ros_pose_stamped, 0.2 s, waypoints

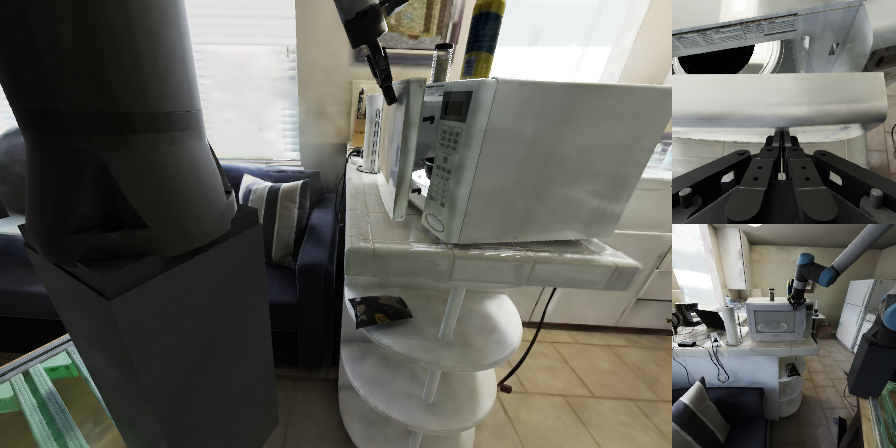R 503 -45 860, 27 -39 -88, -88 -47 -6, 1. Camera -123 -258 857, 80 42 -43, 48 -88 4
pose: {position: {x: 0.5026, y: -0.0448, z: 0.8597}, orientation: {x: 0.828, y: -0.505, z: 0.223, w: 0.098}}
gripper: {position: 0.0014}

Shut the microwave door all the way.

pose: {position: {x: 0.5128, y: -0.0712, z: 0.8618}, orientation: {x: 0.845, y: -0.471, z: 0.228, w: 0.108}}
gripper: {position: 0.0002}
